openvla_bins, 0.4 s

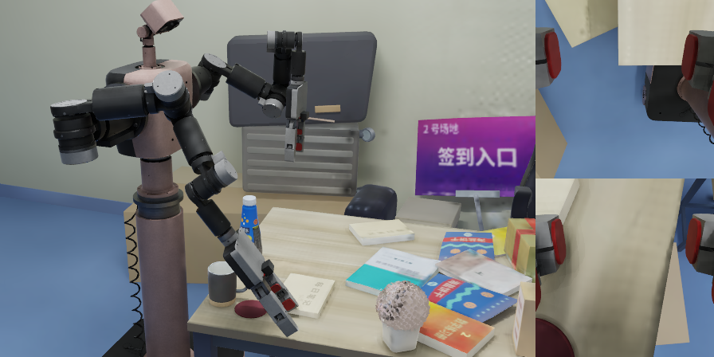R 62 363 1630, 58 79 20, -7 30 -95, 106. L 98 -89 2311, -3 94 34, -33 32 -89, 106. Camera 931, 0 -94 -34

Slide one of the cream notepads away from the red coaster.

129 127 133 129 125 127 255 128 128 128 128 128 128 255
